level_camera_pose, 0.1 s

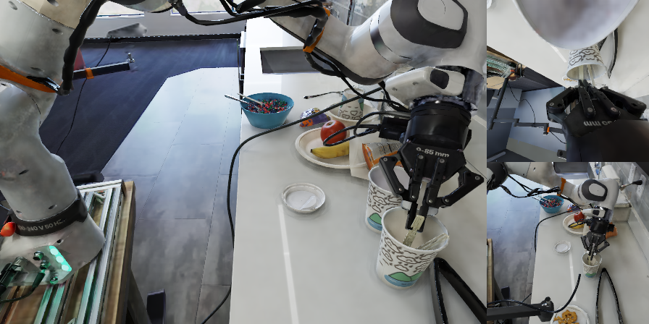R 230 311 303, -33 70 -63, 89 0 -46, 9. Camera 446, -2 55 83, 100 4 0
R557578326467570437589500454009

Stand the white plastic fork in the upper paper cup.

R557577326467571437589500454000
